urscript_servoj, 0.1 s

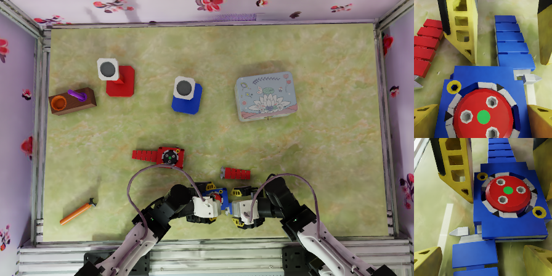R joints 32 90 21 12 -45 -46, 165 -61 20, -5 80 -59, 100 6 -1, 65. L joints -43 98 27 27 33 28, 187 -1 23, 6 -81 -59, -100 -8 1, 66. Camera 307 20 862, 9 0 -100, -2 -100 0
servoj([0.5580, 1.5738, 0.3672, 0.2156, -0.7883, -0.8080]) # right
rq_move(77) # right
servoj([-0.7574, 1.7069, 0.4645, 0.4737, 0.5781, 0.4890]) # left
rq_move(74) # left

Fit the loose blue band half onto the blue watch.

servoj([0.5326, 1.6151, 0.4007, 0.1793, -0.8161, -0.8556]) # right
rq_move(1) # right
servoj([-0.7586, 1.7033, 0.4692, 0.4359, 0.5698, 0.4954]) # left
rq_move(113) # left
